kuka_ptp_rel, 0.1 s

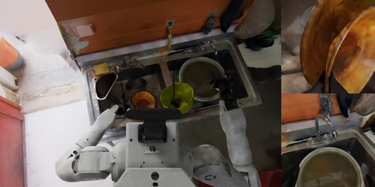R joints 26 -41 -22 131 -57 -38 -22, 498 -429 465, 93 -7 -37, -8 -100 -1, 89. L joints -7 35 -33 -103 111 27 -39, 393 77 91, 27 -57 -78, 39 -67 63, 4. Camera -10 51 1558, 33 -1 -94, 0 -100 1

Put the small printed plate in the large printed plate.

L: PTP_REL {A1 0.22, A2 -0.17, A3 -0.16, A4 0.21, A5 0.01, A6 -0.11, A7 -0.71}
L: GRIP(0.0)
